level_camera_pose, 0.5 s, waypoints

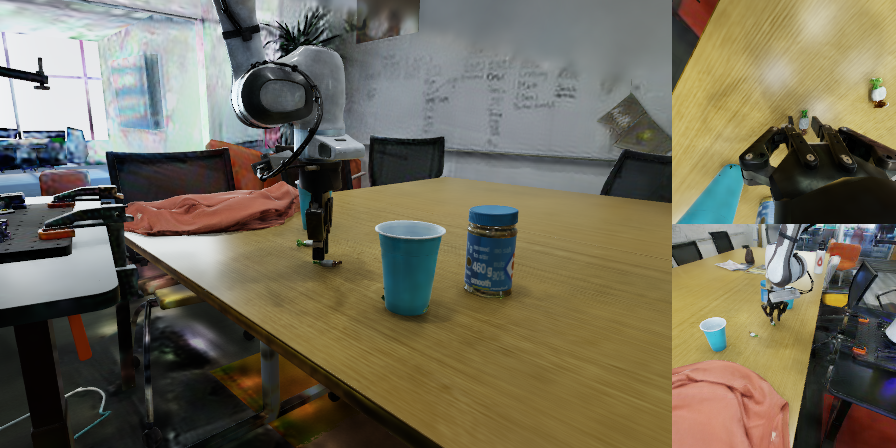R -28 233 774, 0 100 0, 14 0 99, 37. Camera 267, 0 23 97, 100 0 0
R493558443500600500514500599037

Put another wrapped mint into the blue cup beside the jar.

R496562445500600500516500599036
